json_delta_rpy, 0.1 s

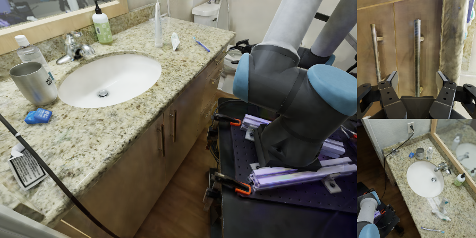R 108 -605 -62, 84 -35 -43, 39 -17 91, 64. Camera 297 349 372, 7 -69 -72, -99 -13 4

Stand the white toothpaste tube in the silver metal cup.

{"arm": {"position": {"x": -0.8, "y": 0.0, "z": 0.4}}}
